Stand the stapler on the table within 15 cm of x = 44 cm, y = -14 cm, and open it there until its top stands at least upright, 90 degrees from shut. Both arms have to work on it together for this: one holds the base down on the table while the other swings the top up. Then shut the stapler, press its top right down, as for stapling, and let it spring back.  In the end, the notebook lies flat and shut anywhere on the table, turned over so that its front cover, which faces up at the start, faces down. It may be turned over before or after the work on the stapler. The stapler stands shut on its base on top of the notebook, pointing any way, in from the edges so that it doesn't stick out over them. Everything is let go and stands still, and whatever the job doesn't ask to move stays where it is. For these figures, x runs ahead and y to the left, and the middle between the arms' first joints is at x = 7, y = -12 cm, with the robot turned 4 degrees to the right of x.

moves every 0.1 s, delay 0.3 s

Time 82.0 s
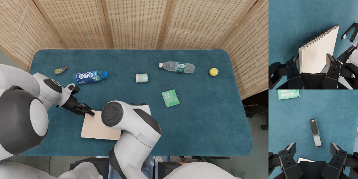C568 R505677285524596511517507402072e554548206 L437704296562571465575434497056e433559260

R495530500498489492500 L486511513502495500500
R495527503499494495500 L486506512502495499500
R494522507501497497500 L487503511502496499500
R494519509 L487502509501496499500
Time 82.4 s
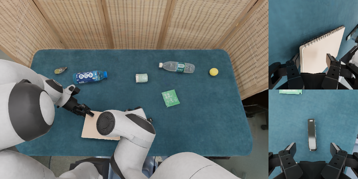C568 R505686281531594512534501406072e551549213 L435708296562571465575434498056e433562265

R494516510 L488502508501497499500
R495515510 L489501506
R495514510 L490500505
R495513510 L490500504
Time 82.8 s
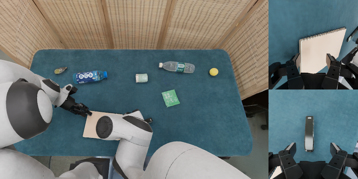C568 R505692280534593513538499408072e548549219 L432708298562571467575434498056e431562265

R495513510 L489499504
R495512510 L490499504
R495509510 L491500503
R495507510 L492501503
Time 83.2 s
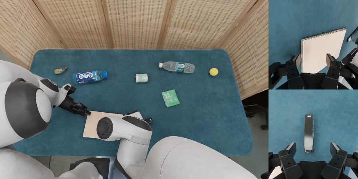C568 R505695280534593513539499408072e547550223 L431707298563571468575434498056e431562265

R495505511 L493501502
R496504511 L493501502
R496504511 L493501502
R496504511 L494502502
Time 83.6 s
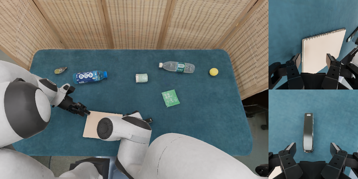C568 R505697280534593512538498408072e546550225 L430707299563571469575433498056e431562265

R496504509 L495502502
R497504506 L497503501
R498502503 L499503500
L500503500
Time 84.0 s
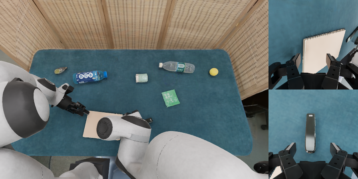C568 R505697281534593514538500407072e546551226 L429706299564571469574433499056e430563265

L501502500
R501498499
R501498499
R501498499 L502499501
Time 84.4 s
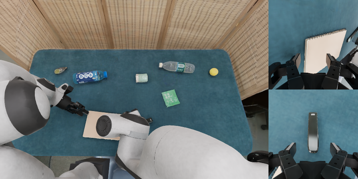C568 R504698283534593513537499407072e545551229 L428707299564571469574433499056e430563266

R501498499 L502499501
R502498499 L502499500
R502498499 L502499500
R502498499 L502499500
R502498499 L502499500
R505505501500500499490 L502499500
R509513502500500499490
R509519502500501499483
R507525500498501500492
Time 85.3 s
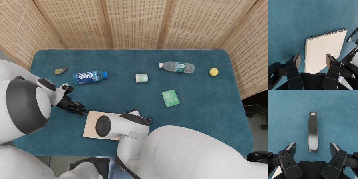C568 R503698283534593514538500407072e545551229 L428708299563571468574433499056e430564266

R503525499497501501485
R500524498497501501492
R499518499497501501485
R498512501498501501492
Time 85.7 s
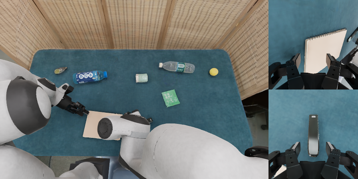C568 R506701283535592516538501408054e544552231 L428708299563571468574433499056e430564266

R498508502498501501493
R497507503
R497506503
R497506503
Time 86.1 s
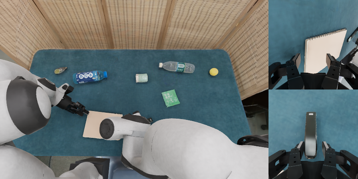C568 R506704282535592515538500407039e543553234 L428708299563571468574433499056e430564266

R498506503
R498506502
R498504501
R498502500
R499500500500499500461
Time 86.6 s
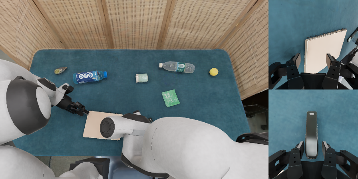C568 R506705283535593514537500407039e543554235 L428708299563571468574433499056e430563266

R500498500500499500461
R500498500501499500462
R501498499500499500474
R501498499500499500473
